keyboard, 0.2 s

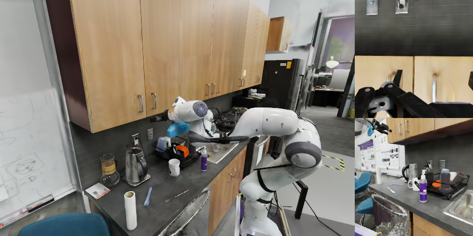R -115 287 910, -62 35 70, -75 1 -66, 89. Camera 951, 0 30 95, 100 0 0

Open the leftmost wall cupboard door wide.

> a11 r20 s5 i3 e1 j3
